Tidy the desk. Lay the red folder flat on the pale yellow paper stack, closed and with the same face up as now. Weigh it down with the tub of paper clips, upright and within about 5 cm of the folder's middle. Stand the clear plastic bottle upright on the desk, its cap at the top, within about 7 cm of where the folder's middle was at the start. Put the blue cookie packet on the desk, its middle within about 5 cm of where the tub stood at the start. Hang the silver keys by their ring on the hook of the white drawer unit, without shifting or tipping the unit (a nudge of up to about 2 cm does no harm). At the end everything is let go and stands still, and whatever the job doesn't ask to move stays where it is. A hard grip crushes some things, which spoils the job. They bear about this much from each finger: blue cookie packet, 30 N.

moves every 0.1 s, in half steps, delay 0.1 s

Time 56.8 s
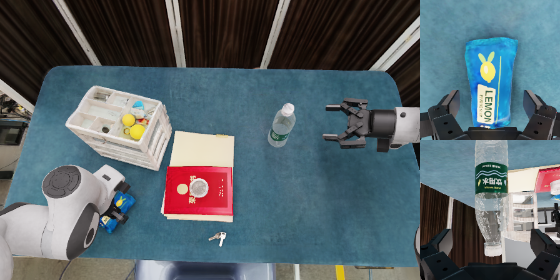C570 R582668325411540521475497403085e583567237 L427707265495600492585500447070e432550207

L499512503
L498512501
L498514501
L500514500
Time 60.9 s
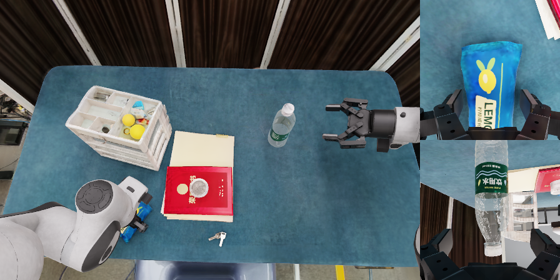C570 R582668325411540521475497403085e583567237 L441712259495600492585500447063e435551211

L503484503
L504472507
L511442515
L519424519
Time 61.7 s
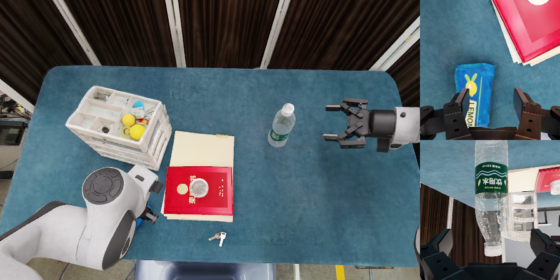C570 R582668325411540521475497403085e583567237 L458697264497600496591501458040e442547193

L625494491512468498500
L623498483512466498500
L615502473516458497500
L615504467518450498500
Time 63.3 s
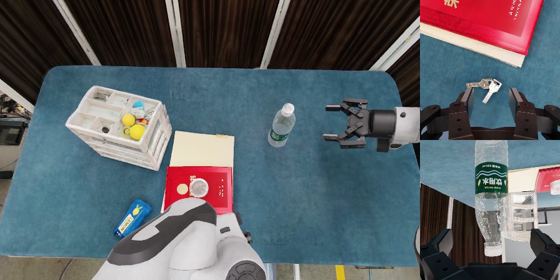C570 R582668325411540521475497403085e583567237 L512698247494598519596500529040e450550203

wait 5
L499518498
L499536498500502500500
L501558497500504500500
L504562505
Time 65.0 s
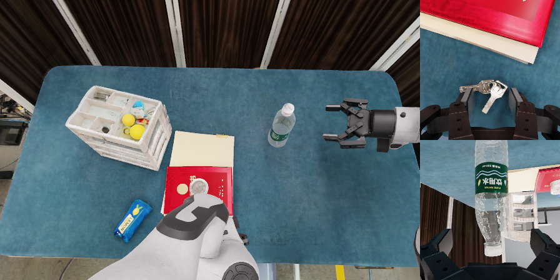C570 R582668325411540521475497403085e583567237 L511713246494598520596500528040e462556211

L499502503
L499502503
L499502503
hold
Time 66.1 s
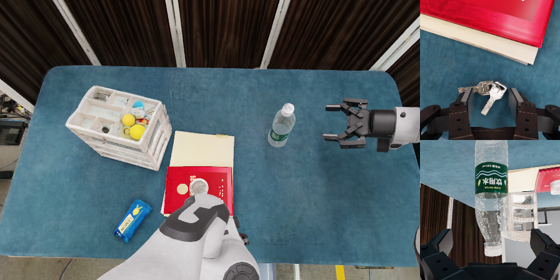C570 R582668325411540521475497403085e583567237 L511713246494598520596500527040e464556210

L500506500
L500506500
L498506501
L500506500
L500506500
L500498500
L502492499
L502492499499500498460
L500492500500500500460
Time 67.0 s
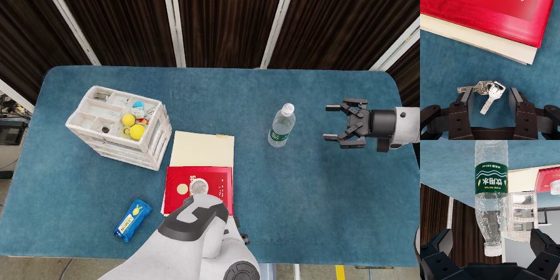C570 R582668325411540521475497403085e583567237 L512712246494598520596500528036e464556210

L496498499500500500464
L497498499500500500474e503498491
L497498499500500500483e503498491
L499498496500500500483
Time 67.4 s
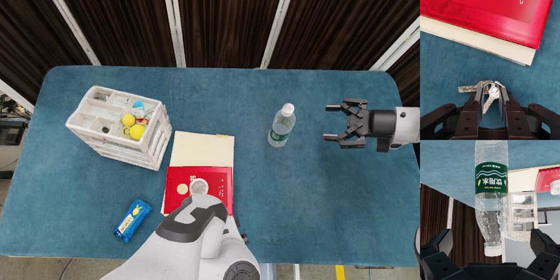C570 R582668325411540521475497403085e583567237 L512712246494598520596500528018e463556209

L498498501500500500483
L497500503
hold
hold
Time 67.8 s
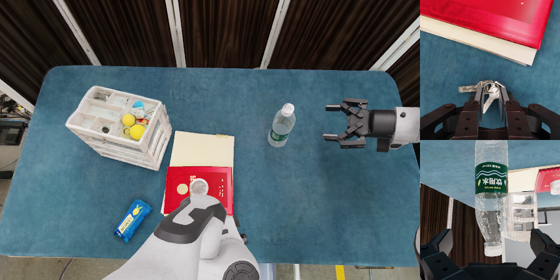C570 R582668325411540521475497403085e583567237 L512712246494598520596500528018e463556209

hold
hold
hold
hold
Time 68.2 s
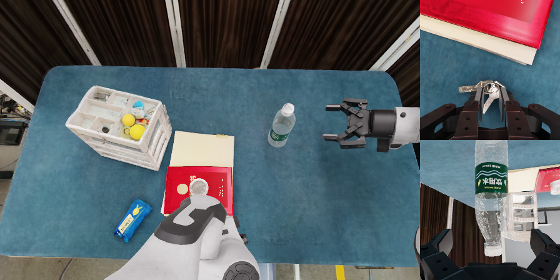C570 R582668325411540521475497403085e583567237 L512712246494598520596500528018e462555207

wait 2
L500484500
L502468499
L494426502
L487400504
L453390517496512514490
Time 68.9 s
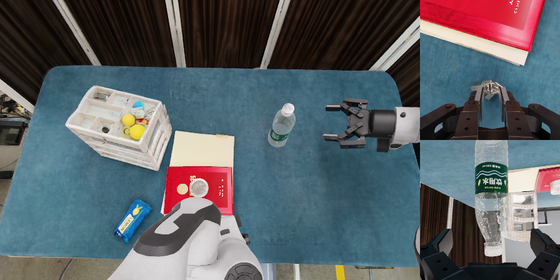C570 R582668325411540521475497403085e583567237 L510696247493598521597501526018e450550198

L428400525494526527490
L409420538493532536490
L401432545495536535490
L394442549493536538490
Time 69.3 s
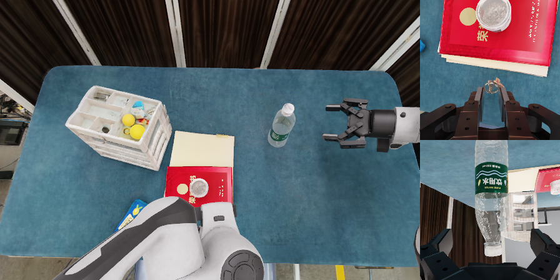C570 R582668325411540521475497403085e583567237 L493681254476595520597523504018e435547187

L394442549495538537490
L394442549496538539490
L392444550496538539490
L388450551493538538490
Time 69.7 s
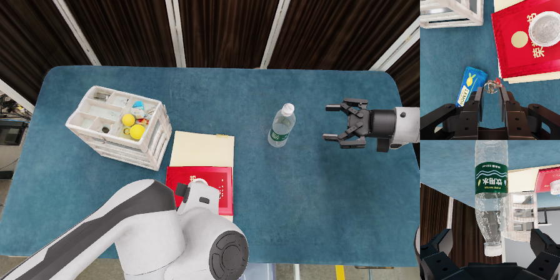C570 R582668325411540521475497403085e583567237 L471669264457586526584549476018e427547180

L388454551493538538490
L386458551495538537490
L386460551496538539490
L388466551495538537490
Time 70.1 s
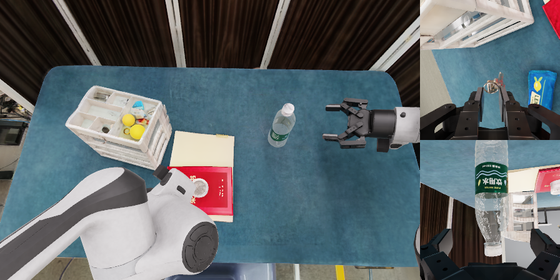C570 R582668325411540521475497403085e583567237 L448660275443573537556568453018e421549174

L388470551495538537490
L405478543495534531490e498506467
L421484536496528527490e504504473
L451488524497518518490
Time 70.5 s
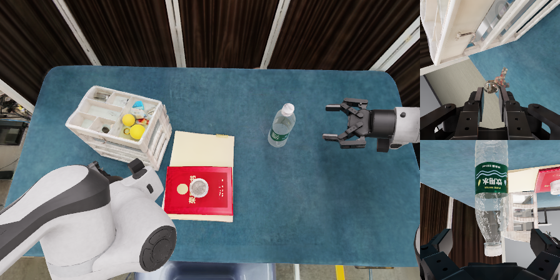C570 R582668325411540521475497403085e583567237 L426655285437560549524576439018e419550169

L469492516499512511490
L487496506499506504490
L492498502
hold
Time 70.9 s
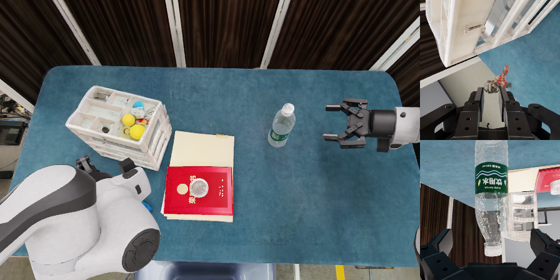C570 R582668325411540521475497403085e583567237 L424655286437558552519576438018e419550168

L500496500
L498496501
L498496501
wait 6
L504506513
L506512525
L511524547
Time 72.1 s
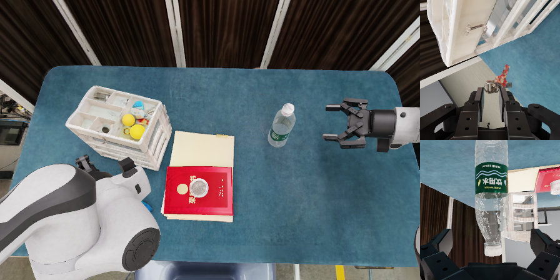C570 R582668325411540521475497403085e583567237 L424655288437558552519576438018e421549172

L513532559
L512526549
L509516533
L504504511
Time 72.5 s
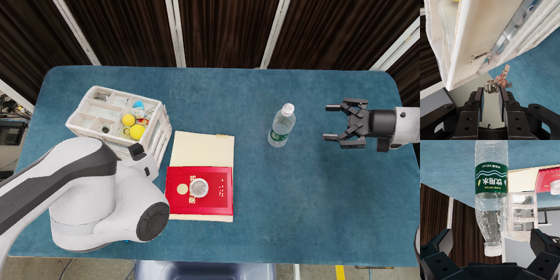C570 R582668325411540521475497403085e583567237 L426660298437558552519576438018e427547183

L499502504
hold
hold
hold
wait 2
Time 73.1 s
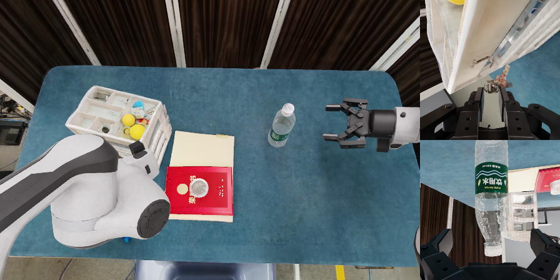C570 R582668325411540521475497403085e583567237 L426660298437558552519576438018e428547185

hold
hold
L501504508
L504510518
L505512522
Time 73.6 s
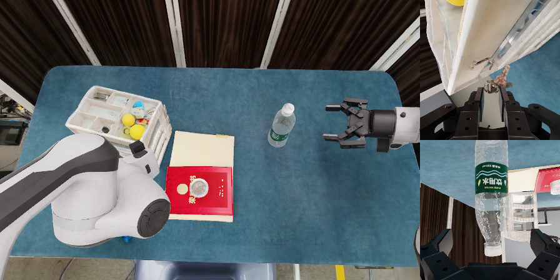C570 R582668325411540521475497403085e583567237 L426661300437558552519576438018e429547187

L504512520
L503508510
L502510506
L504510505
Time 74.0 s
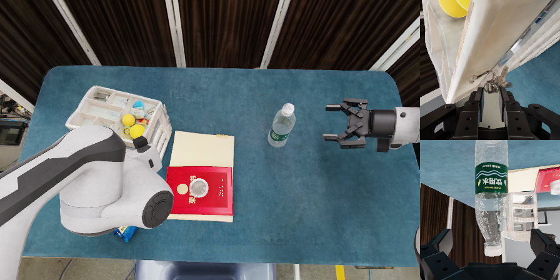C570 R582668325411540521475497403085e583567237 L427664302437558552519576438018e432547192

L502510506
L502508506
L502508506
L501504504
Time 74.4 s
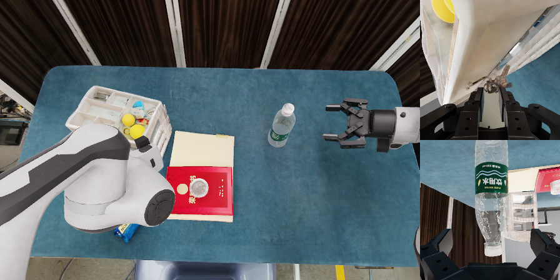C570 R582668325411540521475497403085e583567237 L427665303437558552519576438018e433547193

hold
hold
hold
L501498497502500499514
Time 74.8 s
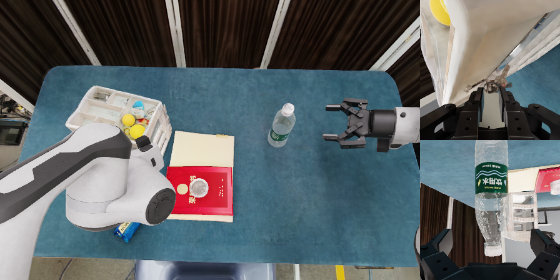C570 R582668325411540521475497403085e583567237 L427666304437558552519576438018e433547194

L501498497502500499510
L501500497501500502510
hold
hold
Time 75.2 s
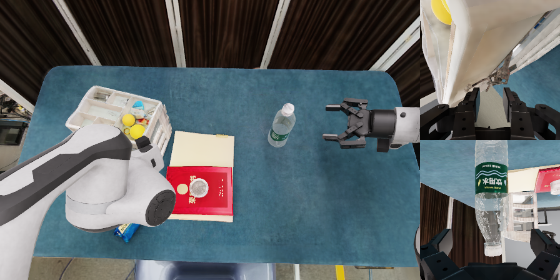C570 R582668325411540521475497403085e583567237 L428665303437557552518577438027e433547194

hold
L504496492
L508492487
L511486475
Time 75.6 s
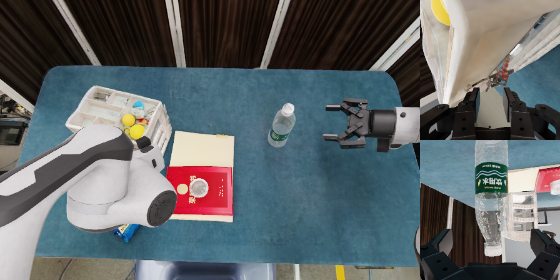C570 R582668325411540521475497403085e583567237 L428665302437557552518577439027e432547192

L511482469
L506474448
L504468429
L502468422
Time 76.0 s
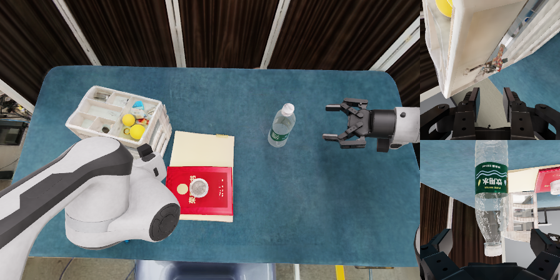C570 R582668325411540521475497403085e583567237 L430660293437557552518577439027e427548182

L502470428
L503480451
L502486468
L500496487
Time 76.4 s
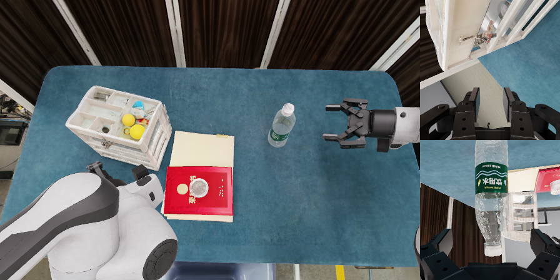C570 R582668325411540521475497403085e583567237 L431655282437557552518577439027e419550168

L501500496
hold
hold
hold
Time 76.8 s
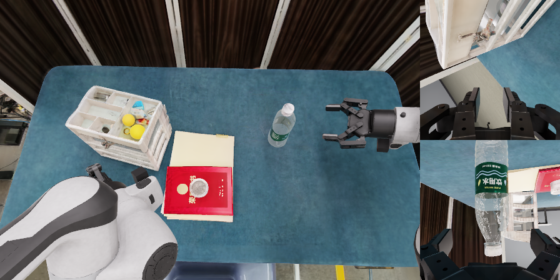C570 R582668325411540521475497403085e583567237 L431655282437557552518577439027e419550167

hold
hold
hold
hold
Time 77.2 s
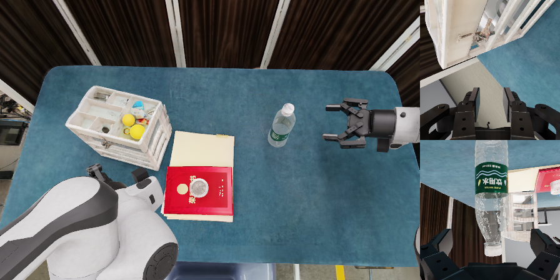C570 R582668325411540521475497403085e583567237 L431655282436557552518577438027e419550167

hold
hold
hold
hold
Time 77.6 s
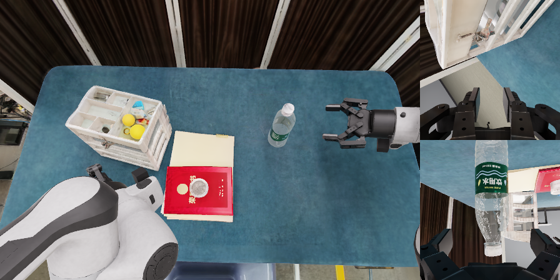C570 R582668325411540521475497403085e583567237 L431655282436557552518577438027e419550167

hold
hold
hold
hold
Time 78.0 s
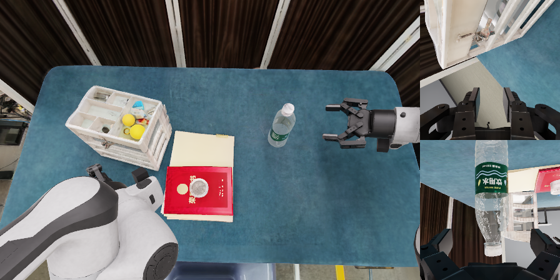C570 R582668325411540521475497403085e583567237 L431655282436557552518577438027e419550167

done
